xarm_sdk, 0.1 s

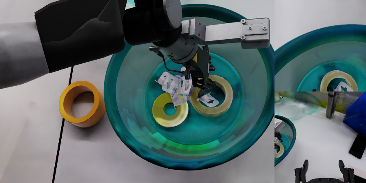R 365 -421 250, 75 30 -59, 39 -92 1, 70. L 431 -127 39, -1 -25 -97, -100 -1 1, 31. Camera 172 -189 724, 29 30 -91, 10 -95 -28
right.set_servo_cartesian([364.6, -421.3, 250.3, 178.5, -54.1, 23.9])
right.set_gripper_position(850)
left.set_servo_cartesian([431.2, -126.6, 39.4, 179.4, -14.6, -89.4])
left.set_gripper_position(377)

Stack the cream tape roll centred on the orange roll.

left.set_servo_cartesian([430.3, -129.7, 32.5, 179.5, -14.7, -89.8])
left.set_gripper_position(386)
